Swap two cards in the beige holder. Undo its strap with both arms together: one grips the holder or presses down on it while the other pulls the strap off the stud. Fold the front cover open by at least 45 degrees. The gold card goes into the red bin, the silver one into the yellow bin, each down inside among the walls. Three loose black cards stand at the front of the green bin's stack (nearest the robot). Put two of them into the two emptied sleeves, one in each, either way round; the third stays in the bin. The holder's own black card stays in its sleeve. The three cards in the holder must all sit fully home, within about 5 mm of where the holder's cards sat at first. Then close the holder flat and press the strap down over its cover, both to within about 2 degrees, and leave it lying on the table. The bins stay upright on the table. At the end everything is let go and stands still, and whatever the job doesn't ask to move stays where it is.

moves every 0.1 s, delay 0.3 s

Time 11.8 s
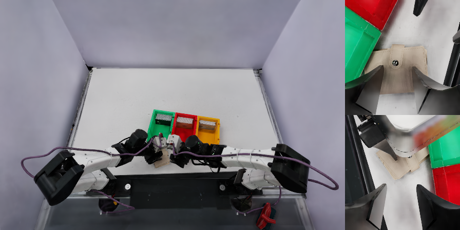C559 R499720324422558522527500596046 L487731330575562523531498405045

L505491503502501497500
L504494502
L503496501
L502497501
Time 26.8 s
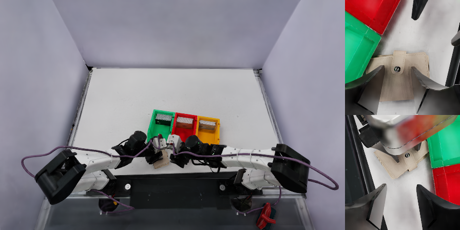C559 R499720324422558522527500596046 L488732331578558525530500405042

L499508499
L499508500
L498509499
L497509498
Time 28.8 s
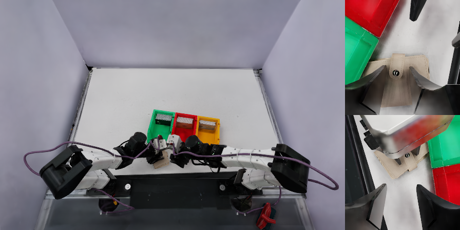C559 R499720324422558522527500596046 L490733331580555524529500404032

L494508498498499504488
L494508498498499504490
L494508498498499504492
L494508498498499504492
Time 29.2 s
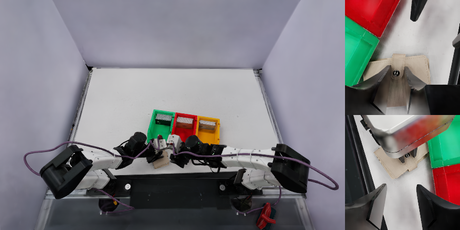C559 R499720324422558522527500596046 L490733331580554524529500404020

L494508498498499504490
L494508498498499504490
L494508498498499504490
L494508498498499504490
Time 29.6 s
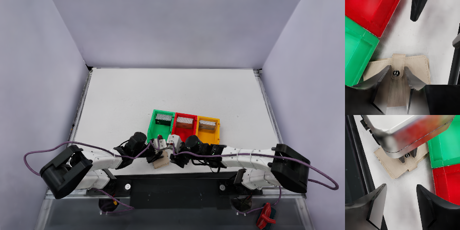C559 R499720324422558522527500596046 L490733331580554524529500404020

L494508498498499504490
L494508498498499504490
L494508498498499504490
L494508498498499504490
L496505498499499503490
L498502498499500501490
L499500497499503501490
L500499495499506501490
L502499491499512501490
L503498488500517501490
L505498484500522501490
L507498481499525500490
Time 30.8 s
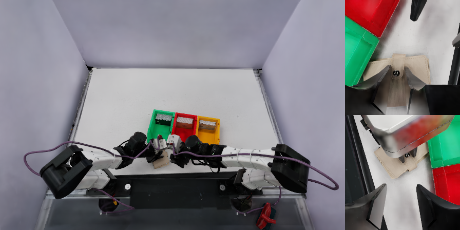C559 R499720324422558522527500596046 L489733331581555523528500404020

L506498482499521500490
L506498481498522499490
L506498479498523499490
L505498482497519499490
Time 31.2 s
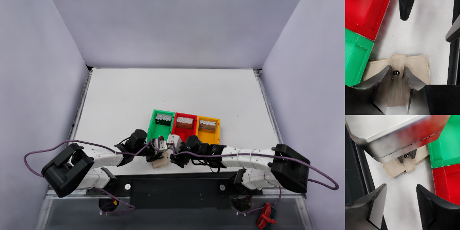C559 R499720324422558522527500596046 L490733330582556512513502401020

L505498483497521499490
L504498483497523499490
L504499484497523499490
L503499485497522499490
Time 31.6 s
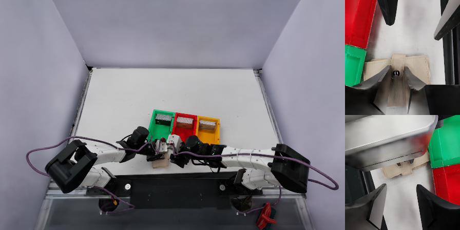C559 R499720324422558522527500596046 L491732328583556501499503400020

L502501485497518499490
L501503486497514499490
L500502486497510499490
L499503487498508500490
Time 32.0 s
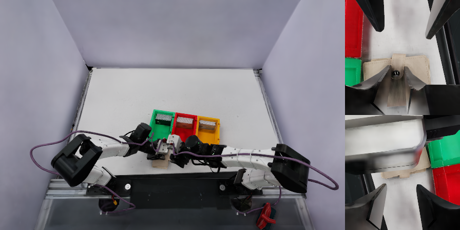C559 R499720324422558522527500596046 L493733327582556486482502402020

L498503488498506500490
L498503489497505501490
L498503490497504501490
L498503490497504501490
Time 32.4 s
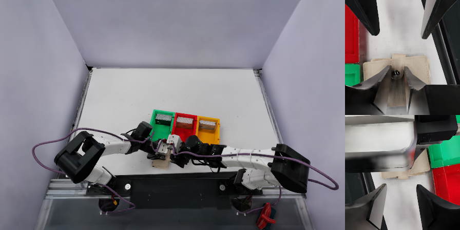C559 R499720324422558522527500596046 L493733326582554483478502403020

L498503490497504501490
L497503490497504501490
L498501490497504501490
L498499490497504501490
L498498489497504501490
L498496490497504501490
L498496490497504501490
L498496491497504501490
L498496491497503501490
L498496491497503501490
